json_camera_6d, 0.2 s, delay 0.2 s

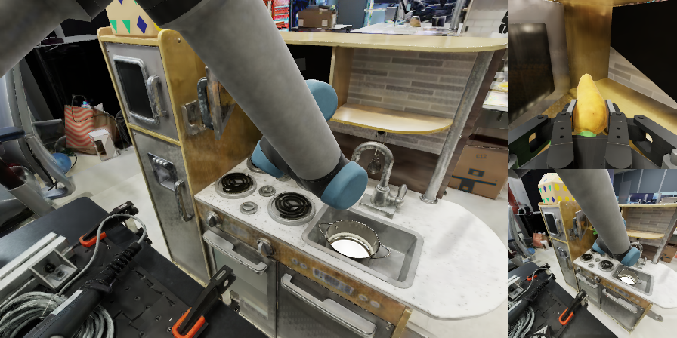R 33 -208 736, -28 -31 91, 95 -20 22, 32. Camera 516, -4 -84 -54
{"arm": {"position": [0.033, -0.208, 0.736], "rotation": [-0.108, -0.929, -0.354, 0.954, -0.197, 0.224], "gripper": 0.032}}

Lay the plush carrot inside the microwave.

{"arm": {"position": [0.038, -0.224, 0.767], "rotation": [-0.104, -0.930, -0.352, 0.955, -0.192, 0.227], "gripper": 0.000}}
